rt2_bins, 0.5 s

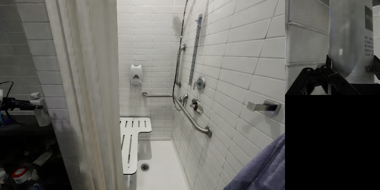R 564 402 625, 82 -38 -43, 43 90 1, 68. Camera 14 -365 948, 93 16 -34, 17 -99 1

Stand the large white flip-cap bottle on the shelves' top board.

0 146 131 116 128 128 128 173
